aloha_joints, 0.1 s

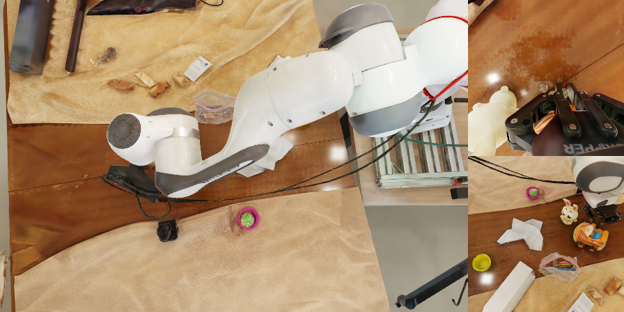R joints 24 54 -17 -75 16 126 123, 729 154 26, 0 0 -100, 88 -48 0, 18. Camera 525 344 974, -1 -21 -98, -100 5 0
[0.425, 0.944, -0.303, -1.304, 0.282, 2.200, 2.145, 0.20]

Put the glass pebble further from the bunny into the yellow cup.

[0.429, 0.933, -0.307, -1.300, 0.279, 2.188, 2.148, 0.00]
